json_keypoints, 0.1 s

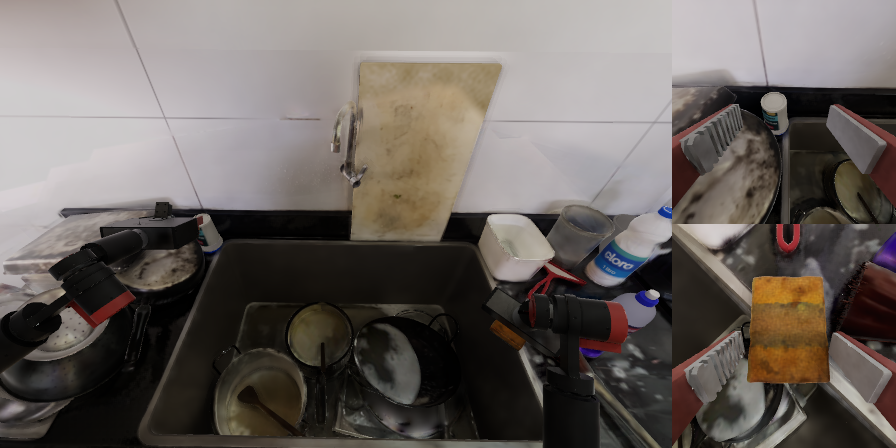R 430 -413 39, 36 -40 -84, -74 -67 -1, 69. L 611 363 198, 86 -1 -51, -1 -100 1, 69. Base. Head 0 44. Camera 105 0 671, 72 0 -69, 0 -100 0
{"right": {"points": [386.8, -365.8, 140.7, 463.5, -383.3, 39.6, 397.3, -443.1, 39.2]}, "left": {"points": [508.1, 364.5, 259.4, 610.6, 318.4, 198.2, 611.2, 407.5, 197.0]}, "base": [0.0, 0.0, 0.000], "head": [0.000, 0.768]}

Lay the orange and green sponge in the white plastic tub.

{"right": {"points": [387.9, -367.2, 131.7, 464.9, -384.5, 30.7, 398.1, -444.7, 30.2]}, "left": {"points": [508.1, 364.5, 259.4, 610.7, 318.0, 198.4, 611.3, 407.7, 197.2]}, "base": [-0.1, 0.0, -0.001], "head": [0.000, 0.766]}
